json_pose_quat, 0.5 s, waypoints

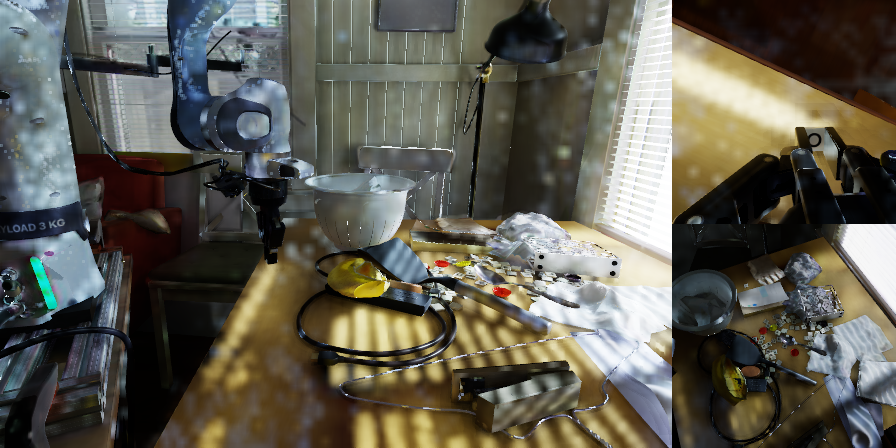R 359 103 26, -1 0 -100, 1 100 0, 17. Camera 151 -671 315, 40 88 -27, 91 -42 1
{"arm": {"position": [0.359, 0.103, 0.026], "rotation": [0.005, -0.004, -1.000, 0.001], "gripper": 0.017}}

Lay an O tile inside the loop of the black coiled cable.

{"arm": {"position": [0.371, 0.107, 0.019], "rotation": [0.001, 0.001, -1.000, 0.000], "gripper": 0.000}}
